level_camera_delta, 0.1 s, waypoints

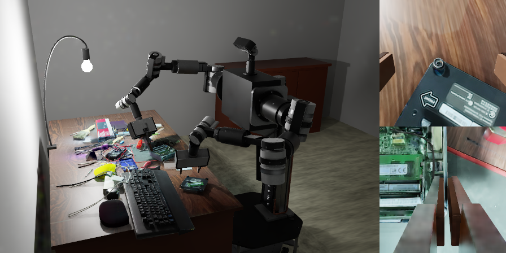R -206 780 1789, 38 82 -43, -75 0 -66, 3. L -1 771 1523, -9 79 61, 99 -2 16, 74. Camera 824, 0 34 94, 100 0 0

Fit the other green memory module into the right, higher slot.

R500500500500499500497 L522503448501495502501
